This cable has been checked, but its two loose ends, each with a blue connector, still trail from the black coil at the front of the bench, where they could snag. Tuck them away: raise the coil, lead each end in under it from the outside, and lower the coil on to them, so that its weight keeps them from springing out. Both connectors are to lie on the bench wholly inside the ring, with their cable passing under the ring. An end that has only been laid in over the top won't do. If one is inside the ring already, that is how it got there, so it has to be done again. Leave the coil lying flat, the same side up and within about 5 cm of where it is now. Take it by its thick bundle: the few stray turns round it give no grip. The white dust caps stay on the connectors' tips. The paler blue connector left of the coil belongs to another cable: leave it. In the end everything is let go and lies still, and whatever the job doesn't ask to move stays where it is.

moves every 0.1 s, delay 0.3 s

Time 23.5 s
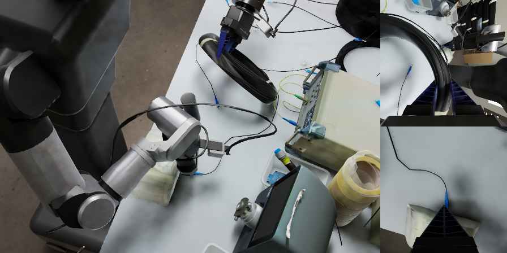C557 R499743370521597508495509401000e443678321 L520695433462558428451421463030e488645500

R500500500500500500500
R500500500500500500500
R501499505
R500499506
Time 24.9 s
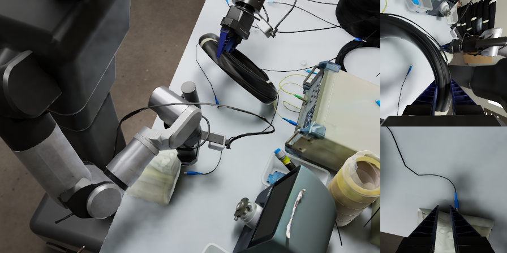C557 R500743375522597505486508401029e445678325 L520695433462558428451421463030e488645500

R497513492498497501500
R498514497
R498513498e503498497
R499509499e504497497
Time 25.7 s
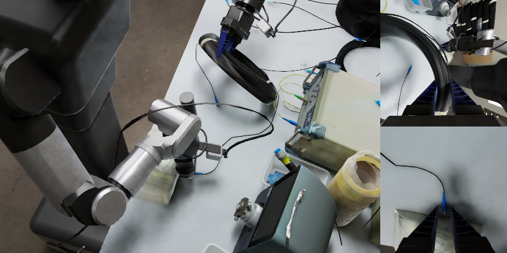C557 R498750368519598499495500400029e448675319 L520695433462558428451421463030e488645500

R497502501500500501490
R497502500500500501490
R497502500500500501490
R497498500
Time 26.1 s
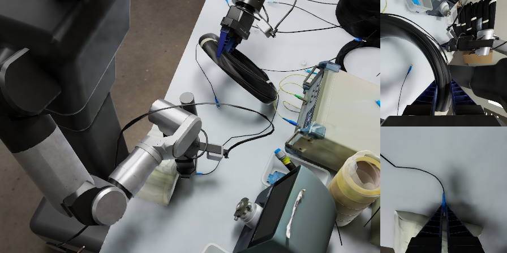C557 R498750368520598499495500400010e448675319 L520695433462558428451421463030e488645500

R497493500
R499487501
R501484500
R501490500
R501497500e505496496
Re505496496
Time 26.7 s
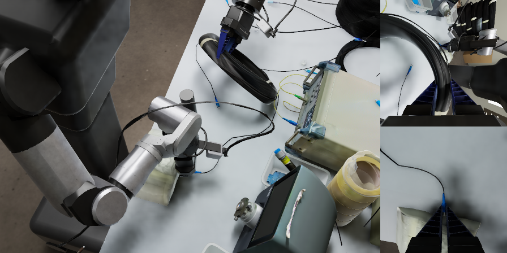C557 R497747368518598499495500400010e449675319 L520695433462558428451421463030e488645500

hold
hold
hold
R501499506502502499490
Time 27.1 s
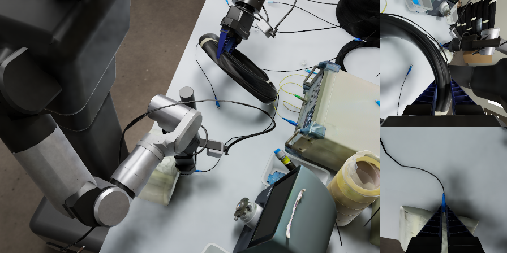C557 R498746368519598499495500400010e450673318 L520695433462558428451421463030e488645500

R503498512505503498490
R506496525509506496490
R508495533512509495490
R504496523508505497490
R504497522509505497490
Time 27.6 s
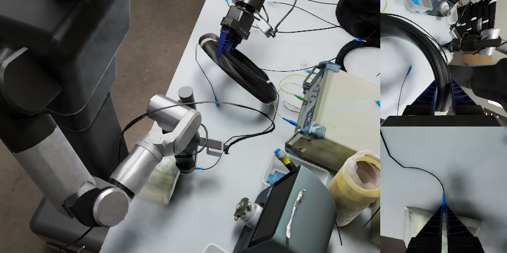C557 R499745371521598503491505401010e449674318 L520695433462558428451421463030e488645500

R507496531513508496490
R504497524509505497490
R503499524510502498490
R505500533514501498490
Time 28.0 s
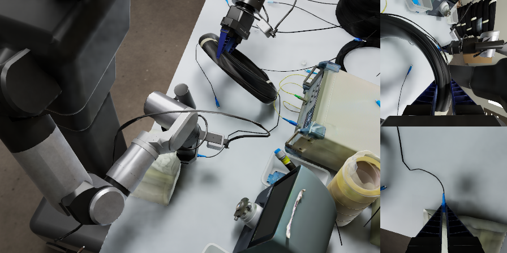C557 R502744382528595515482520404010e446676321 L520695433462558428451421463030e488645500

R503501524510501499490e498501501
R503501524511500499490e499500500
R504502531514499498490
R502503523510500499490
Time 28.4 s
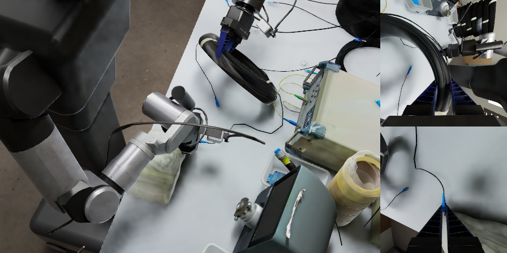C557 R504743394532590529479536409010e443679323 L520695433462558428451421463030e488645500

R503502525511500500490
R505501533515499499490
R503503523511499499490
R503505522510500499490
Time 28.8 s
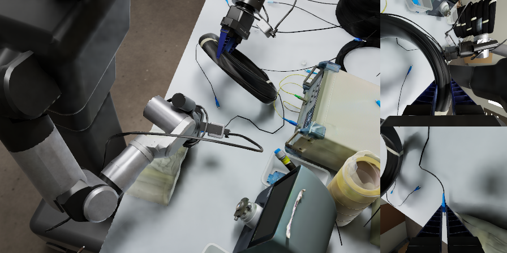C557 R505743405533583544481552417010e442679324 L520695433462558428451421463030e488645500

R504504529512500499490
R501504519507500500490e508498502
R500507510502500500490e510496501
R502508511501499500490
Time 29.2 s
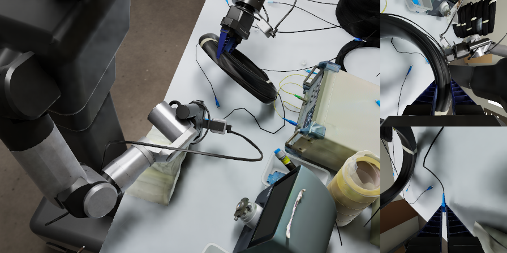C557 R508744416535573559484567427010e441680327 L520695433462558428451421463030e488645500

R500508511
R501505507
R500503503500500500514
R501500502500500499510
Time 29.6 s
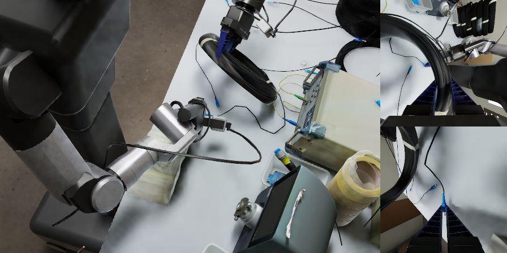C557 R508747422535570563483570431010e444680329 L520695433462558428451421463030e488645500

R500500501500499499507
R499500502e504498498
hold
hold
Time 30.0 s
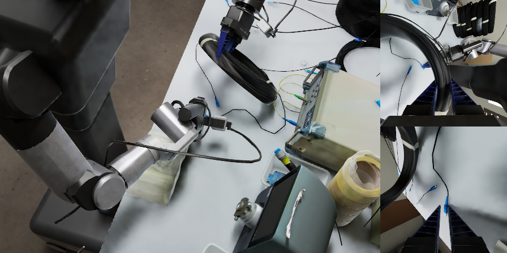C557 R509747423535570563484570431019e444680330 L520695433462558428451421463030e488645500

R498493496
R496486493
R496481494
R496481494
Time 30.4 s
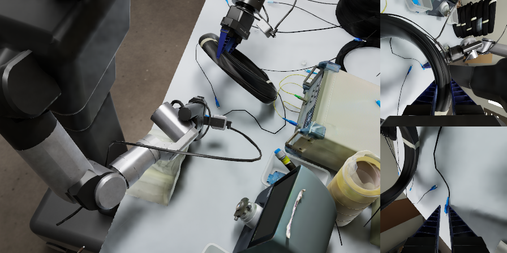C557 R508747423535570563484570431019e445679330 L520695433462558428451421463030e488645500

R498488497
R499496500
hold
hold
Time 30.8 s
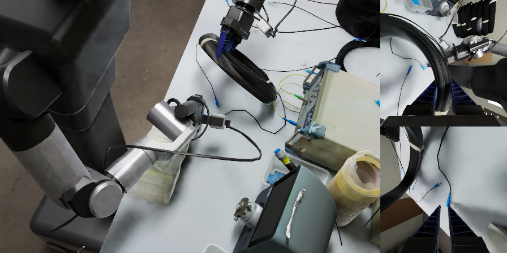C557 R507741420535570563484570431019e444679325 L520695433462558428451421463030e488645500

R497498496
R495497491
R491495480 L496504496501500499490
R489492471 L492507493503500497490
R488491468 L484514489506501493490e487490513
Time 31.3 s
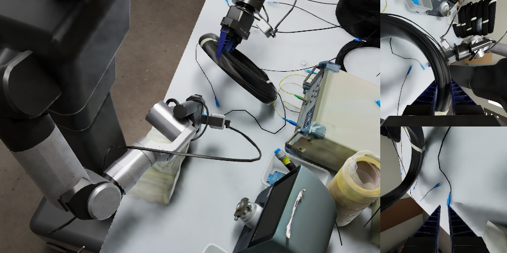C557 R506740419535570563485570431019e443679323 L520695433462558428451421463030e488644500

R488490471 L479520485508501490490e483489515
R491493481 L481515489506501493490
R493494485 L482514488505501493490
R493494485 L482521485507500490490
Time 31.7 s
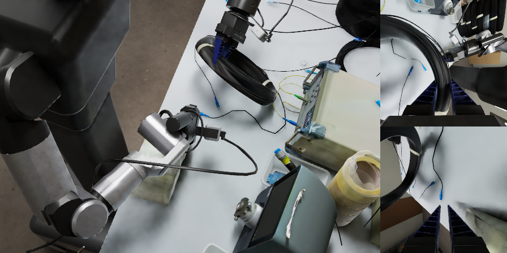C557 R502737407535570563484570431019e438676313 L516699430467565432445428458030e485643503

R495495485 L481519486506501492490
R494495487 L480520486506502492490
R494495486 L481525486507501490490
R495496488 L482520487505502491490
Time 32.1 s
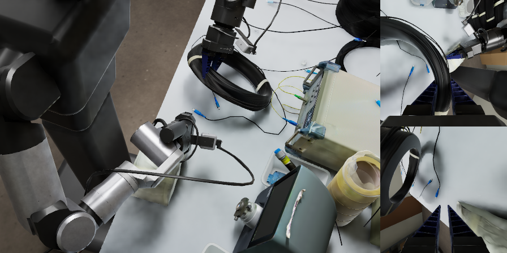C557 R499735399535570563484570430019e434673306 L509707425476575439437440451030e480641507

R496496490 L483521487505502492490
R495495490 L483526486507501490490
R496496491 L484522487506501492490
R497497493e493498496 L485522487505501492490
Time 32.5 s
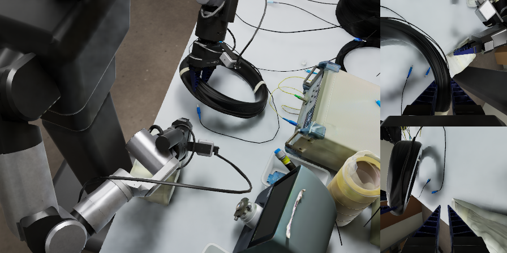C557 R497734394535570563484570430019e431671301 L503717420486584447429454446030e477643507

R497497493e493498496 L487529489507501490490e487533486
R497498493 L486524490505501492490e486530486
R497497493 L488525491505501492490
R496496493 L489530493508501490490
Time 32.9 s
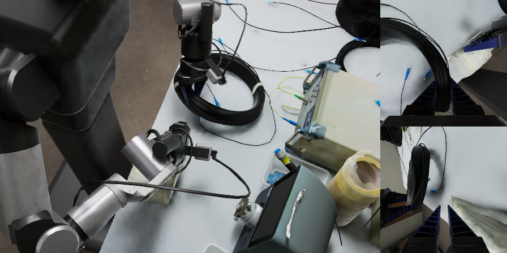C557 R495732390535570563485570431019e429669298 L499728417499590457424471442030e475651504

R498497495 L490521494505500494490
R498498495 L492516496503500497490
R497497493 L497519498505500494490
R497498494 L496518498504500495490
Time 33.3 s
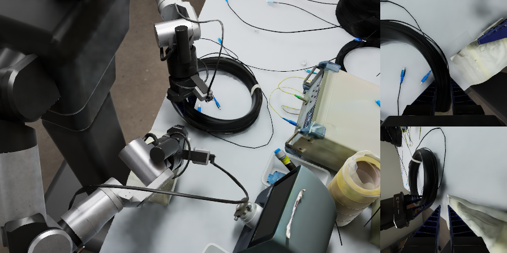C557 R494732387535570563484570430019e427667296 L495739414511593465421488440030e469663497

R498498497 L496514498503501497490
R499498499 L497509499
L497506499501500499490
L498503499501500499531
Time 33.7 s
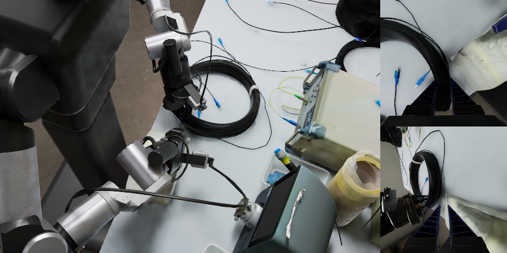C557 R493731384535570563484570430019e426666294 L494746413518594471420496440030e465668493

L498502500501500500531
L499501500500500500525
L500501500500500500506
hold
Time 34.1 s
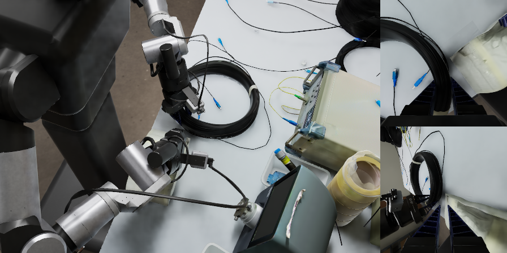C557 R493731384535570563484570430019e425665294 L494747413520594472420499440043e464670492

hold
hold
L499495500
L500489500
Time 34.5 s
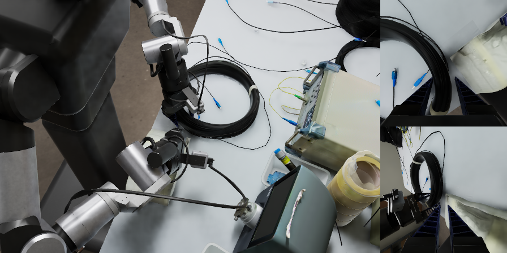C557 R493731384535570563484570431019e425665294 L494748413520594472420499440058e464670492

L502476499
L505467498
L505478497
L508482497
L510481499
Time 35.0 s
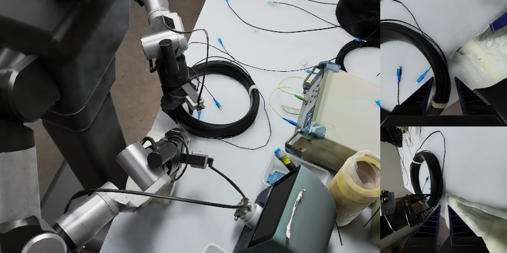C557 R493731384535570563484570431019e425665294 L493741413519594473420499440058e466669493

L513479497
L509484498e505501496
L507487498e503502496
L504492497
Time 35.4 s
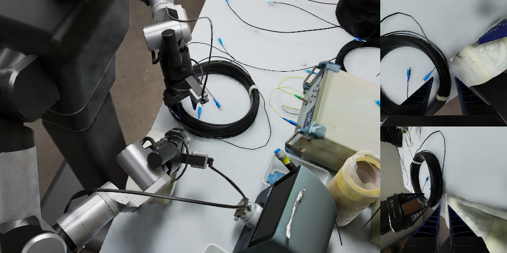C557 R493731384535570563484570431019e425665294 L496733412519594472420498440058e469668492

L505493498
L504493498
L505493498
L504493499
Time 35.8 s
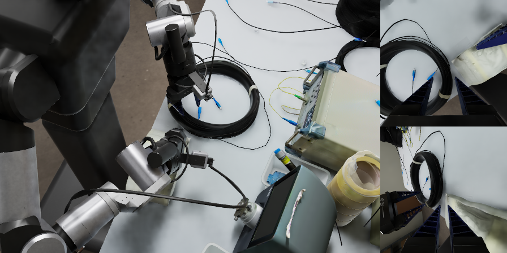C557 R493731384535570563484570431019e425665294 L498729412519594472420499440058e471668491

L504493499
L504494499
L504495499
L502496499e507496501
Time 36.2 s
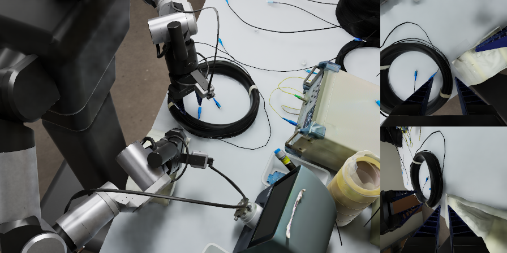C557 R493731384535570563484570431019e425665294 L500727411519594472420499440058e473668491

L501498500e506496502
hold
hold
hold
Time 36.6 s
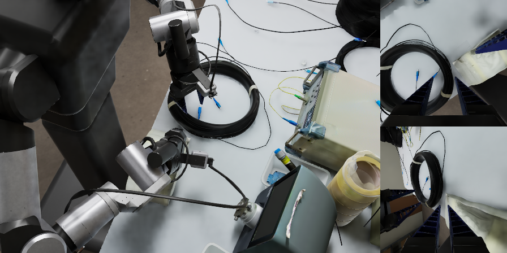C557 R493731384535570563484570431019e425665294 L501726411520594472420499440058e475667491

hold
hold
hold
hold
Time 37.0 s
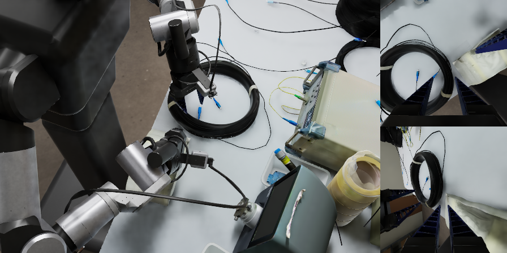C557 R493731384535570563484570431019e425665294 L501725411520594472420499440058e475667491

hold
hold
hold
hold
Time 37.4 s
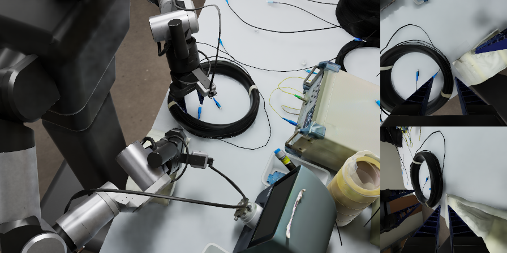C557 R493731384535570563484570431019e425665294 L501725411519594472420499440058e475667491

hold
hold
hold
hold
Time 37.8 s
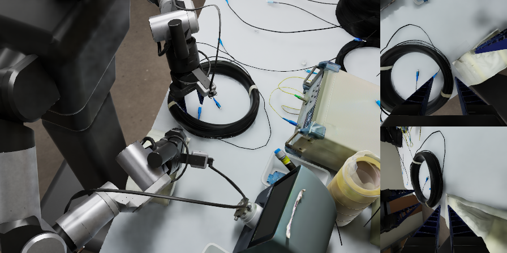C557 R493731384535570563484570431019e425665294 L501725411519594472420499440058e475667491

done
